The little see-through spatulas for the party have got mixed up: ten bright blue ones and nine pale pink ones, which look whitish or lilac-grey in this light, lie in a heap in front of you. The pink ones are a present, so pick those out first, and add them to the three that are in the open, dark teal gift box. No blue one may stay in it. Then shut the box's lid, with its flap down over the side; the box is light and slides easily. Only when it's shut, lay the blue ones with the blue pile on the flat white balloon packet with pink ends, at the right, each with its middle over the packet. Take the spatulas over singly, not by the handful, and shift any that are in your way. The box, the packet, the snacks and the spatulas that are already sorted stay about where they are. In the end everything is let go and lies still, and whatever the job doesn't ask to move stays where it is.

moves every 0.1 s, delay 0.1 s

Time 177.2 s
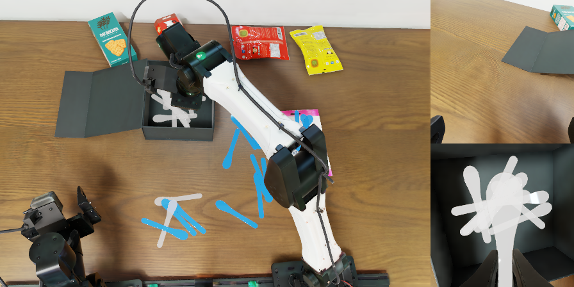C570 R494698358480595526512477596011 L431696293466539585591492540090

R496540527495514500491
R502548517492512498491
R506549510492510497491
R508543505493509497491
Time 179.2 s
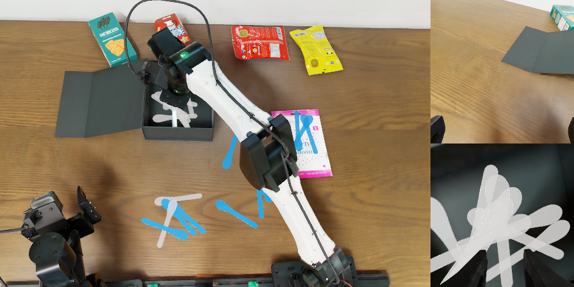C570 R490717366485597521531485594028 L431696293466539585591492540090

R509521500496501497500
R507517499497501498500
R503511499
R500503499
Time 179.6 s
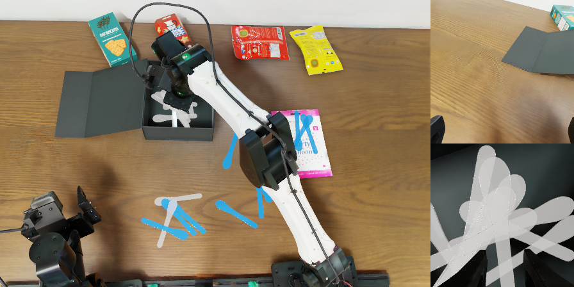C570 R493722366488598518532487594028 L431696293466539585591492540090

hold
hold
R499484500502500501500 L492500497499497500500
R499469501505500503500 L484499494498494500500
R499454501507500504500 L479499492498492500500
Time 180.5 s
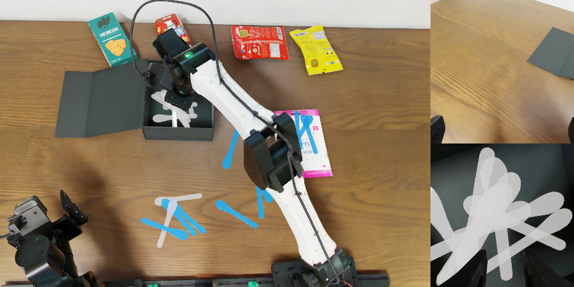C570 R493716365485597521533485593028 L421698288453542578584493554090

R494449482504500502500 L481491495498496502500
R491459470497500498500 L475489494498494502500
R486467461494499497500 L469489491498491502500
R479470465497499499500 L468490491497490502500
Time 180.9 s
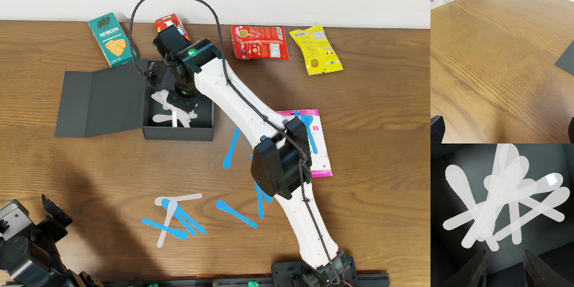C570 R495706358488598518533487594028 L412698285445545570577495564090

R482482462495500498500 L467490491497491503500
R485485460494501497500 L466490490497490503500
R484487461494501498500 L477491494498494502500
R484488460494501498500 L490491499
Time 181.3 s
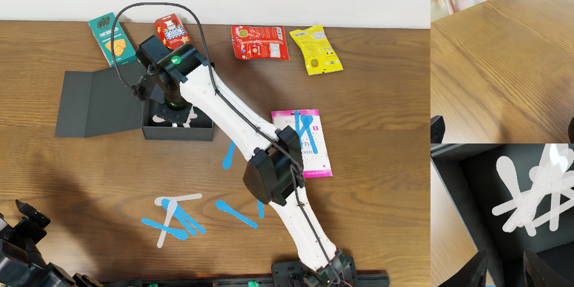C570 R492703344495600508532494595028 L401697281436547560568498574090

R484491459496501500500 L496490501
R484492459 L496489502501501503500
R487493454499501502500 L497489502501501503500
R488485453 L497489502501501503500
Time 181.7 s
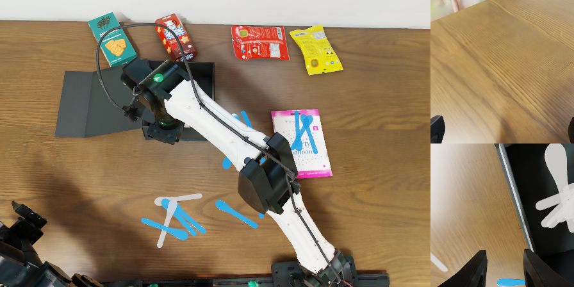C570 R489707332501600502532498595028 L400697280435548559567499575090

R487480454502501504500 L498491502
R488482454501501504500 L499495501
R489485455501501503500 L500498501
R490488455501501503500
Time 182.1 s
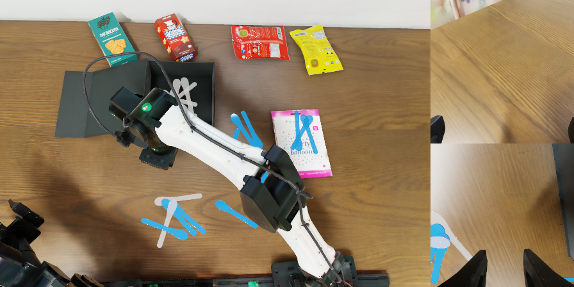C570 R486708318502600501531499595028 L400695280434546560567500574090

R490488455501501503500
R490488455501501503500
R490487455501502504500
R490488456501502504500
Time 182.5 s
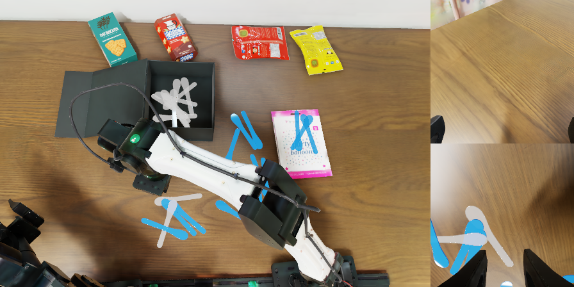C570 R484710304504600500531499595028 L400695281434546560567500574090

R491489455500502504500
R491489455500502504500
R493487468500502504500
R493489472500502504500
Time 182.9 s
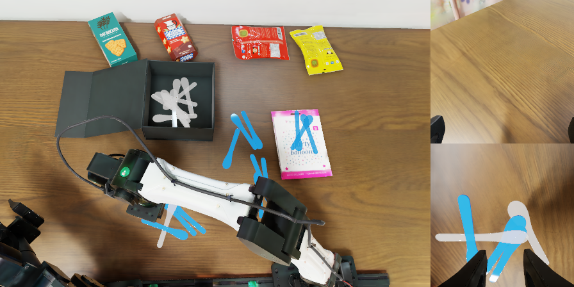C570 R482712291506600500531498595028 L400695281434546560567500574090

R493492474500502505500
R494494473500501504500
R498495478499500504500
R500495486500500505500
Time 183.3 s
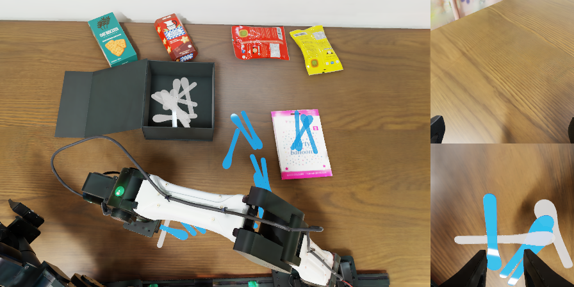C570 R481715284507600500532498595028 L400695281434546560567500574090

R502495491500500505500
R501492492500500505500
R500491492500499505500
R500490492500499505500
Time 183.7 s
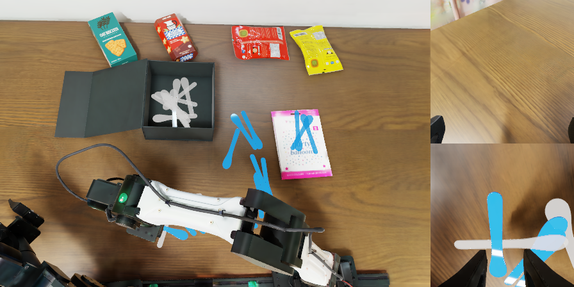C570 R482719283507600500533498594028 L400695281434546560567500574090

R500491492500499505500
R500491492500499505500
R498488493500499505500
R497485493500499505500
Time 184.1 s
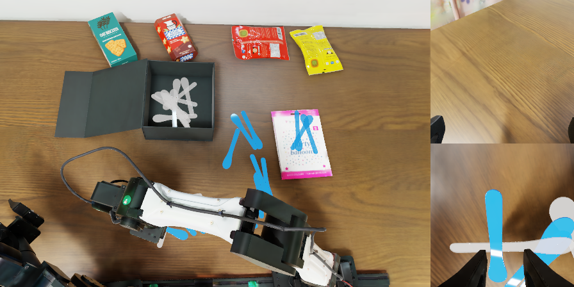C570 R484722283507600500533498594028 L400695281434546560567500574090

R495484494500499505500
R495484494500499505500
R495484493500499505500
R495484493500499505500
R496486494500499504500
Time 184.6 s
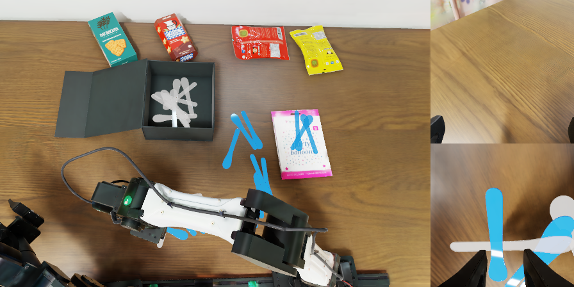C570 R484721282505600500533498594028 L400695281434546560567500574090

R498492496
R500498498
hold
hold
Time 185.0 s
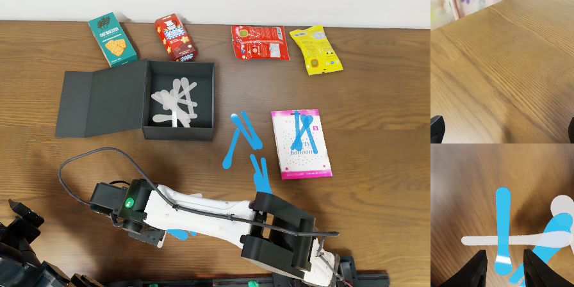C570 R483718281502600500533499594028 L400695281434546560567500574090

hold
R500514500
R498528500
R500534500
R503537499499500497500
R506535498498500495500
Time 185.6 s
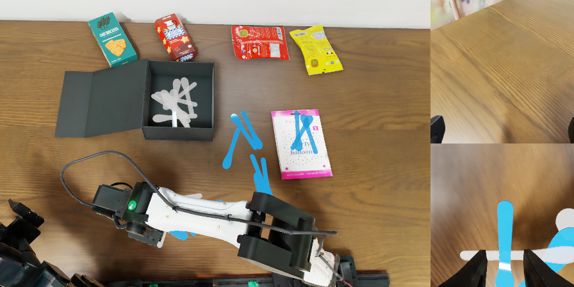C570 R481722282498600501533500595028 L400695281434546560567500574090

R506530498498500495500
R504522499499500496500
R503517500499500496500
R504516500499500496500
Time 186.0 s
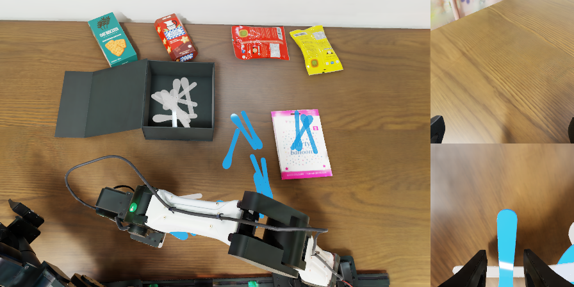C570 R481727281499600501533500595028 L400695281434546560567500574090

R504516500499500496500
R504515500499500496500
R504515500499500496500
R503512500499500497472
R502509500500500498472
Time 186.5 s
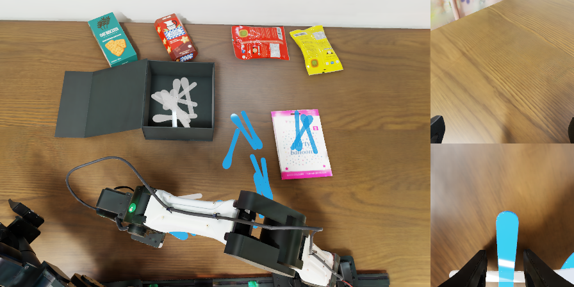C570 R482729281500600500533500595019 L400695281434546560567500574090

R503509500500500498491
R503509500500500498490
R501498501500500498490
R500487501
R498472502
R493457503
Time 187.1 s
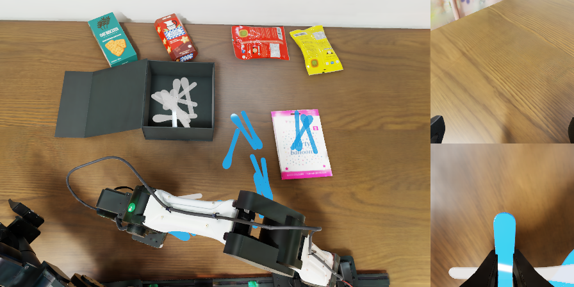C570 R484728280505600499533500595011 L400695281434546560567500574090

R486445505502500505490
R484439505503500507490
R484449505503500509490
R485461505503500510490
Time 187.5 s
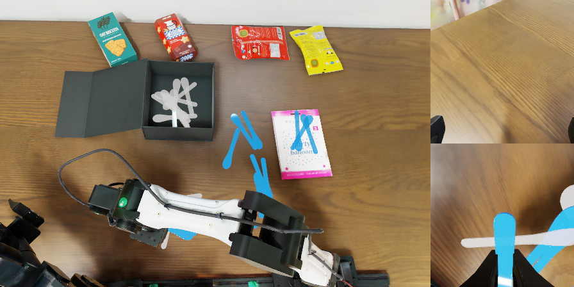C570 R484719280510599497533500595011 L400695281434546560567500574090

R489471504503500508490
R491474503503500507490
R490475504503500507490
R490475504503500507490
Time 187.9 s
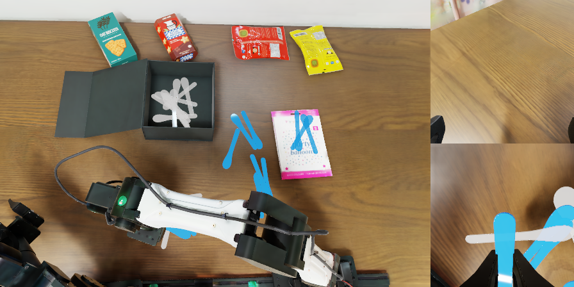C570 R483716280508600498533500595011 L400695281434546560567500574090

R491477503502500507490
R495485502502500505490
R498494501
hold
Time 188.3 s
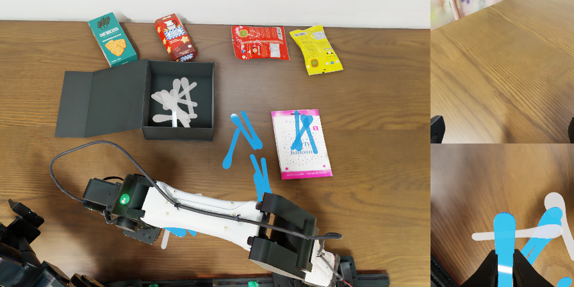C570 R481710281501600500533500595011 L400695281434546560567500574090

R500502500
R500502500
R500502500
R500502500
R500502500
R501502500
R501502500
R501502500
R501502500
R501502500
R501502500
R501502500
R501502500
R501502500
R501502500
R513504506500504499490
R526505512500509499490
R537506517499513499490
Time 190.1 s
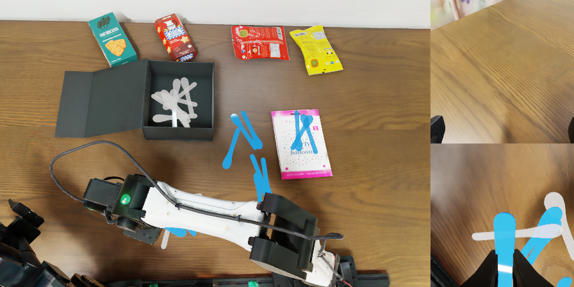C570 R482711281502600499533500594011 L400695281434546560567500574090

R540500523500516501490
R540498524501516502490
R540499521501515501490
R541502520500515500490
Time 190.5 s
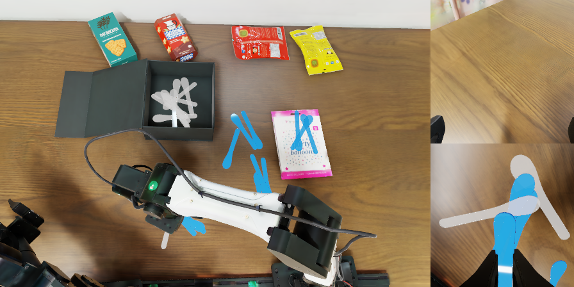C570 R494713287502600499547500588011 L400695281434546560567500574090

R541503521500516500490
R541503521500516501490
R541502520501515501490
R541502519501515501491
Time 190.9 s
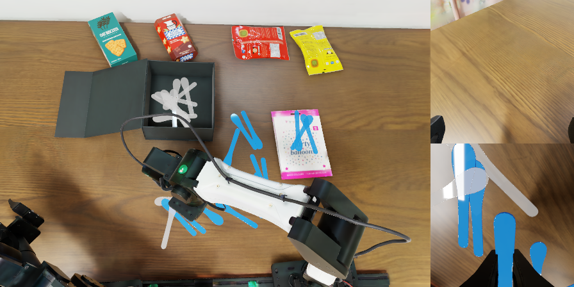C570 R506714294503600498560500580011 L400695281434546560567500574090

R541503519501515501490
R541505519500515500490
R541506518500515500490
R528504511500510500491
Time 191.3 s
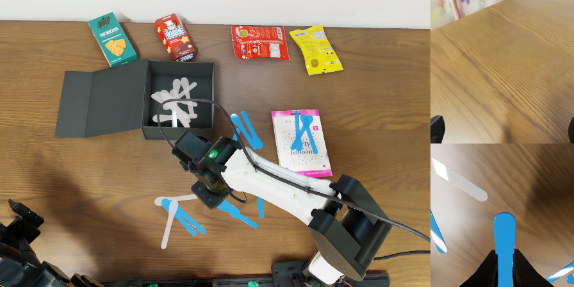C570 R519716300502600498572500569011 L400695281434546560567500574090

R524507509501510500490
R522510508501509501490
R526513508500511500490
R520508505500508500490
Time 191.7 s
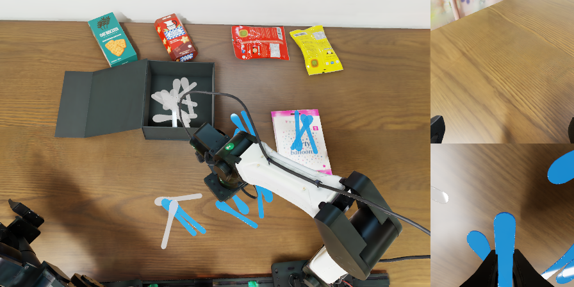C570 R525719304501600499579500561011 L400695281434546560567500574090

R513509503500506500490
R509510501500505500490
R510512500500505500490
R510513499499505499490
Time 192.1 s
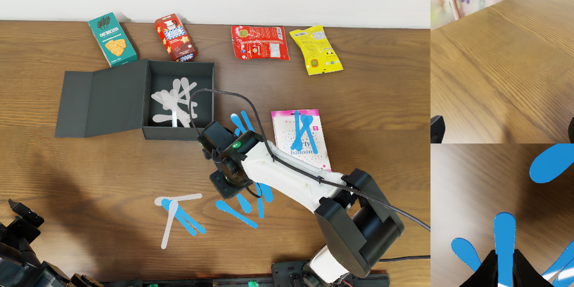C570 R527721305500600499582500557011 L400695281434546560567500574090

R511514499499504498490
R510514499498504498490
R511514497498504498490
R511514497498503498490
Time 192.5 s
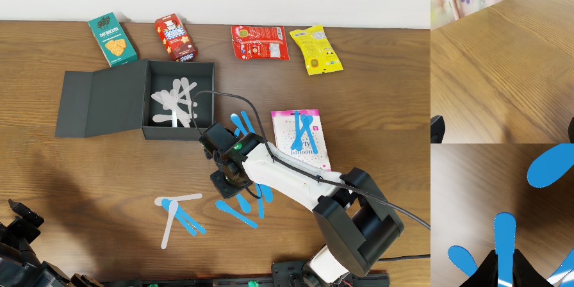C570 R528723306499600501583500556011 L400695281434546560567500574090

R511513497498503498490
R510512497497503497518
R510511497497503497518
R510509497498502498514
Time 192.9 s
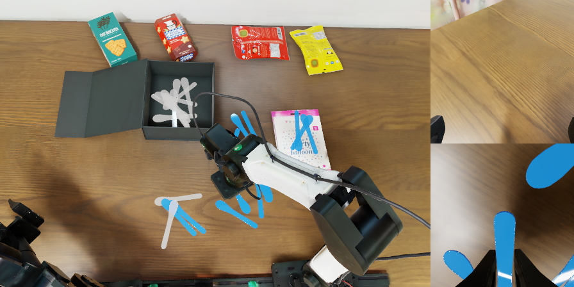C570 R528725306499600500584500555021 L400695281434546560567500574090

R509507498498502498500
R509507498498502498500
R509507498498502498500
R508507497
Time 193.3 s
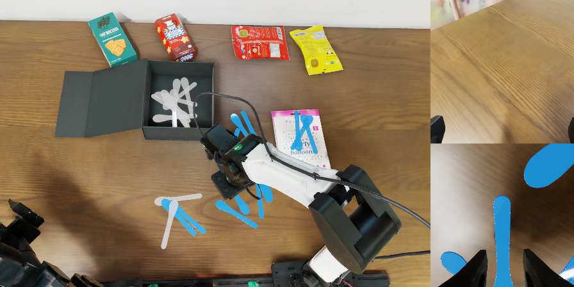C570 R529725306500600500584500554028 L400695281434546560567500574090

R505505498
R502502499
hold
hold
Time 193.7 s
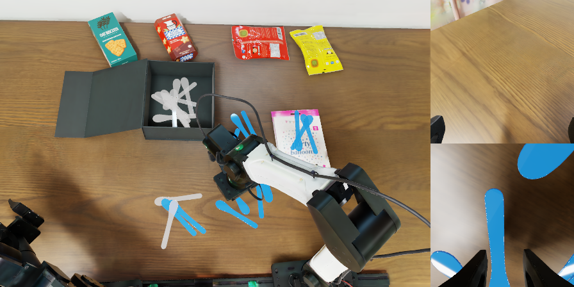C570 R530727305501600498584500553028 L400695281434546560567500574090

R500478500500504500500
R499456500500508500500
R488446502503512502500
R472443510509514507500
R465457501508516506500
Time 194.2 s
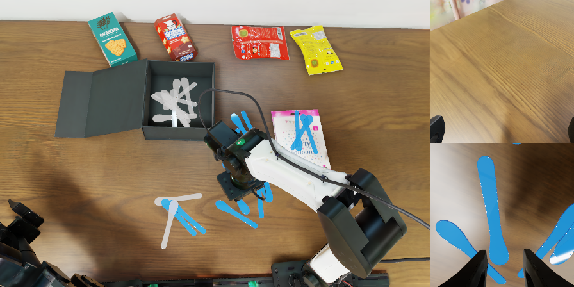C570 R532718303506600493588498547028 L400695281434546560567500574090

R461468492506518504500
R458477487505519504500
R457483487504520503500
R457489485503520502500
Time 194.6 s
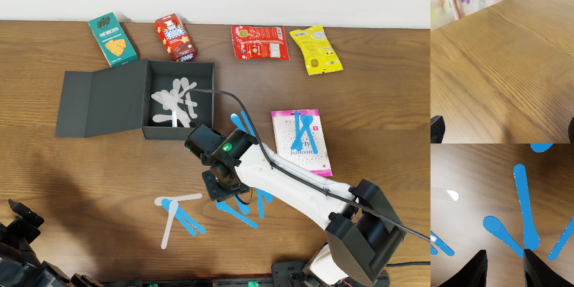C570 R522710299503600498594498533028 L400695281434546560567500574090

R458493484502520502500
R458493483502520502500
R458491483502520502500
R457491483502520502500
